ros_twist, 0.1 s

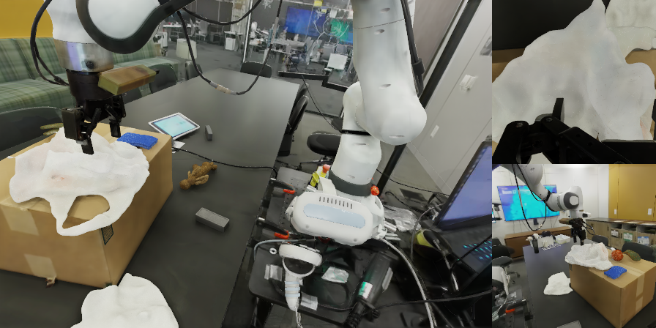R 588 270 392, -2 0 -100, -11 99 0, 84. Camera 170 656 685, 18 -84 -52, -95 -29 14

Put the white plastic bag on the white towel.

twist: {linear: {x: -0.002, y: -0.002, z: -0.089}, angular: {x: 0.00, y: 0.00, z: 0.00}}
gripper: {position: 0.085}
